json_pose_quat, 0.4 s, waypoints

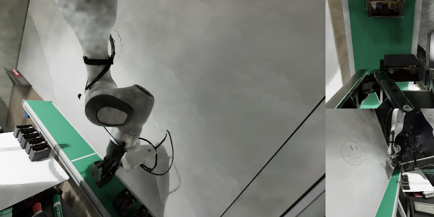R 427 -230 99, 2 -1 -100, -100 6 -2, 50. Camera 92 -425 511, 91 34 -23, 41 -79 45
{"arm": {"position": [0.427, -0.230, 0.099], "rotation": [0.003, -0.686, 0.728, -0.010], "gripper": 0.050}}

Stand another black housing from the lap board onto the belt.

{"arm": {"position": [0.446, -0.280, 0.075], "rotation": [0.000, -0.687, 0.727, 0.002], "gripper": 0.010}}
